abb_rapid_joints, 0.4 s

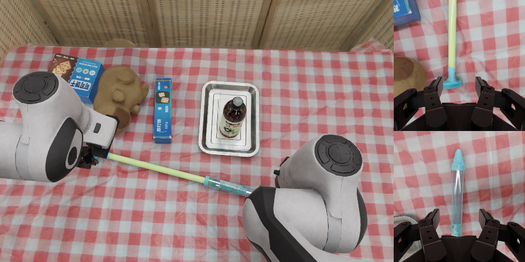R joints 0 -8 7 -157 2 150 56, 390 -210 123, 0 0 -100, -99 12 0, 60. L joints 1 0 1 -147 1 147 53, 446 264 126, 0 1 -100, -99 11 0, 50. Camera 239 -14 866, 37 3 -93, 11 -99 1
T_ROB_R: MoveAbsJ [-0.2,-8.1,6.7,-157.5,2.2,149.6,56.1], vmax, fine, tool0;
T_ROB_R: g_MoveTo 60.1;
T_ROB_L: MoveAbsJ [0.6,-0.1,1.4,-147.3,0.6,146.9,52.7], vmax, fine, tool0;
T_ROB_L: g_MoveTo 49.9;

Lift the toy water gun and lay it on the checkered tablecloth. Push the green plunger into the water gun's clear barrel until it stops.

T_ROB_R: MoveAbsJ [-0.2,-2.1,7.3,-156.9,1.0,155.1,58.9], vmax, fine, tool0;
T_ROB_R: g_MoveTo 60.0;
T_ROB_L: MoveAbsJ [0.7,6.6,1.3,-144.8,-0.6,151.0,55.2], vmax, fine, tool0;
T_ROB_L: g_MoveTo 50.0;
